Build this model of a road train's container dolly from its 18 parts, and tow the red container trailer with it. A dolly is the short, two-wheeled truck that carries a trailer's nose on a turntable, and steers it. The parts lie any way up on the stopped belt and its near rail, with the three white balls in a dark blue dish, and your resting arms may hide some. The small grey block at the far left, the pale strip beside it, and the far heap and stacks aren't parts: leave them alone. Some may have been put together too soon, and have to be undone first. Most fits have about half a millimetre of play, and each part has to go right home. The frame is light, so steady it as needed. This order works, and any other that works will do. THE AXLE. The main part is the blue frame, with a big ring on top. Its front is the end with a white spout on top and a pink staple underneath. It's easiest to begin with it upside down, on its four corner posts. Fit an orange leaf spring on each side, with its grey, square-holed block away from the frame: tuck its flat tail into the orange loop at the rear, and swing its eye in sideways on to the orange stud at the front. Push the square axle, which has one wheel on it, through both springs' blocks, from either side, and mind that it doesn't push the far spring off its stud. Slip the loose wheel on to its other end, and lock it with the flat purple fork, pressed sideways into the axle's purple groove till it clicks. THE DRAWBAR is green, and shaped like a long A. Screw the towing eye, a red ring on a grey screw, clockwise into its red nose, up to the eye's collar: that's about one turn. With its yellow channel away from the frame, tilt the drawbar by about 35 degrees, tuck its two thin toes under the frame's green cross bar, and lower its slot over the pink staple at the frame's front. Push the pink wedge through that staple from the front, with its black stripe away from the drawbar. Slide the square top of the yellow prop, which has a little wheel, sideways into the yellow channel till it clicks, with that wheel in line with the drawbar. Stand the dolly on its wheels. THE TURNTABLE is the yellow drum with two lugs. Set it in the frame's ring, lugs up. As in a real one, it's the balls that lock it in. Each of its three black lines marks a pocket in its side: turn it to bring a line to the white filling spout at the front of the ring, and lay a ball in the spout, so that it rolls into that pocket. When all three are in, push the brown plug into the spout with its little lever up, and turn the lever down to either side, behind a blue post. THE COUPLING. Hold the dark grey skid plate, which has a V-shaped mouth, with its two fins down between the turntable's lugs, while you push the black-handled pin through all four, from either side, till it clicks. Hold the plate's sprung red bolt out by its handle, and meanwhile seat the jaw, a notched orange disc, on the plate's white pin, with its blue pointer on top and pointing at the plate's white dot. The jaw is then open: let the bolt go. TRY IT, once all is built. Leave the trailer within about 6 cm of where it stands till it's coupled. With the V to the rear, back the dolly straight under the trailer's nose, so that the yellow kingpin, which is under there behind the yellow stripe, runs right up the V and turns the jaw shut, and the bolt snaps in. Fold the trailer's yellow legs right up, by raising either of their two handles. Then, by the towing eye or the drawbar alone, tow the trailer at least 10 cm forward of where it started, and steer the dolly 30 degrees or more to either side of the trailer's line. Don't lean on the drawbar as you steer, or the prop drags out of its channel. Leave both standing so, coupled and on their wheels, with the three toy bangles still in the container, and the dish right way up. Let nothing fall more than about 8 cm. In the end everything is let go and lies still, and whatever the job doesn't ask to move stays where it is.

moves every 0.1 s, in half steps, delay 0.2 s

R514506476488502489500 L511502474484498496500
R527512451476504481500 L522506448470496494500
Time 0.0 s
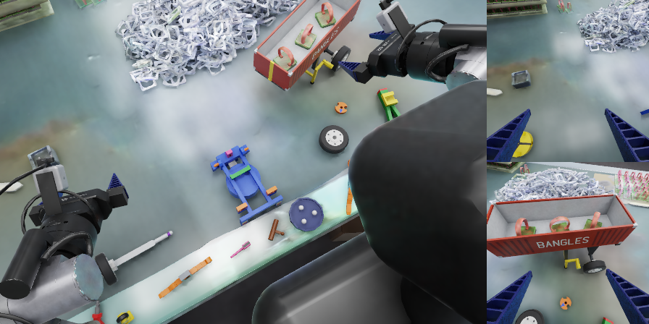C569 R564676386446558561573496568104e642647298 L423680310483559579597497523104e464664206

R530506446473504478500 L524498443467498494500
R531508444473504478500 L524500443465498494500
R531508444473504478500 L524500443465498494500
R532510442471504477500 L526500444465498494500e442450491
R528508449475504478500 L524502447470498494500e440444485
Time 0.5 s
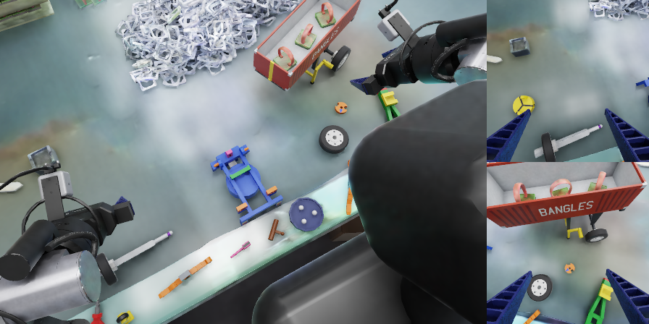C569 R572680371462581545576499565104e644640304 L429682294486582556596497528104e456658206

R522508457480502483500 L519504454473500495500
R518506464482502486500 L516502463478500495500
R512504481490502493500e512460517 L507498481487500498500e471462490
R509504487492500494500e514454516 L505500485490498497500e469456482
R514508480491500491500 L507506477487498498500
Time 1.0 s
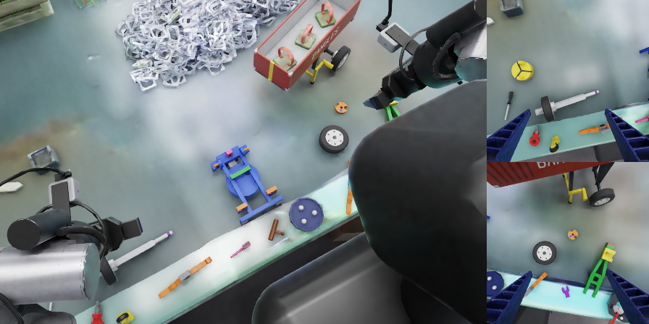C569 R577681361475592531578500563104e644633311 L434682284490592538596499529104e446648205

R511504483491502491500 L506504479487500498500
R508502484492502494500e504468513 L507500486492500498500e477462488
R506502488494500495500e508462511 L504500488494498499500e475452483
R510504489494500495500 L504504484491500500500
R505504489495502497500 L507504486492500498500
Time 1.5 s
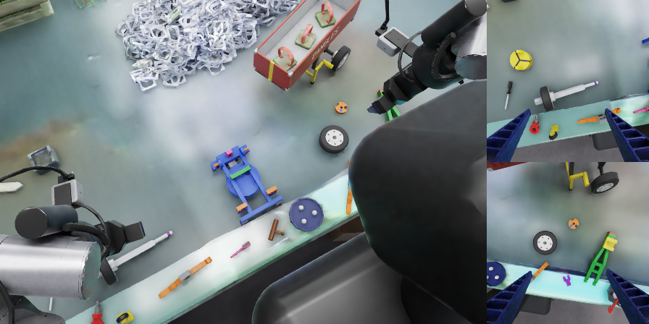C569 R580682357481595524578500563104e646625314 L435683280491595530595500531104e440639203

R507504490496502496500 L506502488493500496500e481460493
R505502491496500496500e503472508 L502500492e479450487
R502500496e505472507 L497502492
L500502496
hold
